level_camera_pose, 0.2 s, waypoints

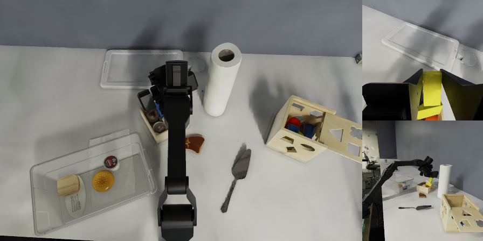R -63 647 458, -29 64 71, 90 -8 43, 25. Camera 779, 0 89 45, 100 0 0
R484662365471564571590492543025

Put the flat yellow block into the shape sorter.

R493652356478560577594492533000
